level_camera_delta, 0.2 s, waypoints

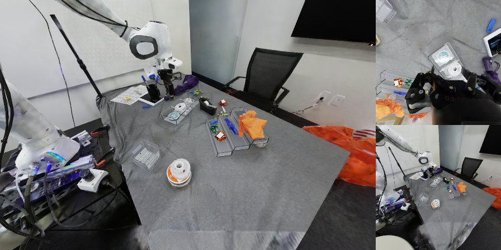R -126 366 660, 0 100 1, -35 -1 94, 84. Camera 535, -4 67 74, 100 6 0

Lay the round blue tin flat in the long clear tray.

R502498500499500500499
